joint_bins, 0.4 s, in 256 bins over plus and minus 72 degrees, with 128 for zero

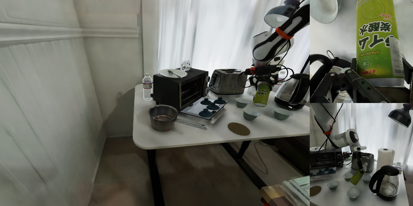R joints 9 24 -18 -115 -19 129 69, 550 -142 120, -19 -35 -92, 85 41 -33, 65. Camera -75 690 433, 86 -16 -48, -17 -98 1

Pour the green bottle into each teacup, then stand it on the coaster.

133 104 128 104 115 133 132 75
